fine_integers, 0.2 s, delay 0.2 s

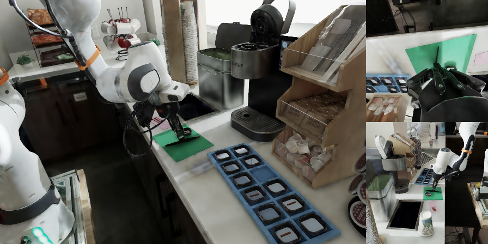R 451 82 23, 25 -4 -97, 15 99 0, 7. Camera 193 -551 468, 34 80 -49, 89 -44 -9
45076,8227,2292,2129,28768,-333,748

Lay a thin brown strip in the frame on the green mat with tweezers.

45100,8252,2281,2127,28764,-321,2378
